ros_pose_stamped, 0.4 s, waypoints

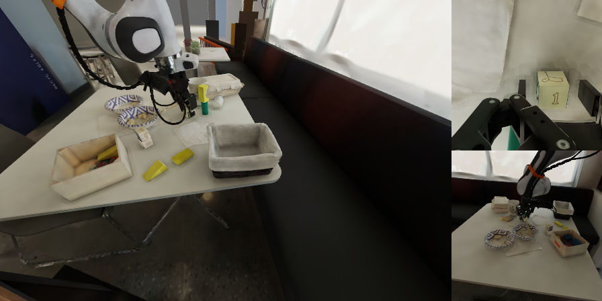R 679 -192 22, 15 -8 -99, 44 90 0, 61. Camera 191 -487 329, 70 18 -69, 27 -96 3
pose: {position: {x: 0.6795, y: -0.1918, z: 0.0215}, orientation: {x: 0.223, y: 0.971, z: -0.021, w: 0.082}}
gripper: {position: 0.0608}

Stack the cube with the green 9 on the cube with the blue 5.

pose: {position: {x: 0.6811, y: -0.1937, z: 0.0224}, orientation: {x: 0.225, y: 0.971, z: -0.017, w: 0.083}}
gripper: {position: 0.0562}
